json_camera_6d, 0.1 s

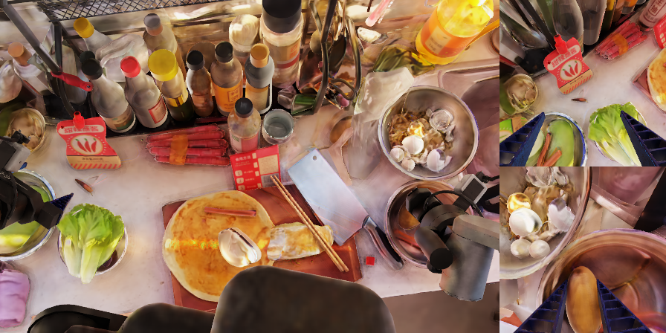R 358 75 1065, 10 -28 96, 74 67 11, 40. L -365 25 914, 31 -28 91, 84 52 -13, 103. Camera 1096, 0 -22 -98
{"right": {"position": [0.358, 0.075, 1.065], "rotation": [0.669, -0.692, -0.272, 0.736, 0.667, 0.115], "gripper": 0.040}, "left": {"position": [-0.365, 0.025, 0.914], "rotation": [0.441, -0.805, -0.396, 0.843, 0.524, -0.126], "gripper": 0.103}}

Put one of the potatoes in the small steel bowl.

{"right": {"position": [0.357, 0.077, 1.069], "rotation": [0.669, -0.692, -0.270, 0.736, 0.667, 0.115], "gripper": 0.055}, "left": {"position": [-0.365, 0.025, 0.914], "rotation": [0.441, -0.805, -0.396, 0.843, 0.524, -0.126], "gripper": 0.103}}
